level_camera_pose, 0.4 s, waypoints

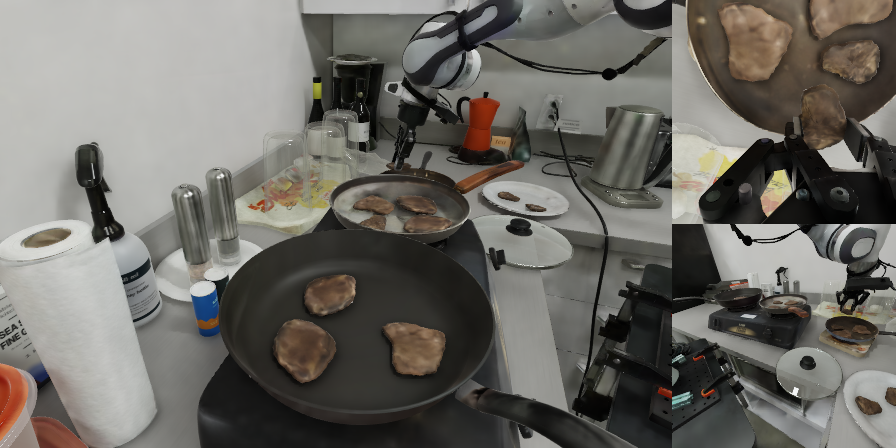R 167 349 985, -20 98 0, -1 -1 -100, 42. Camera 481, 0 48 88, 100 -1 0
R542587496480598500499499400042

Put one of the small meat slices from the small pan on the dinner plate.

R580591498479598498510500400002
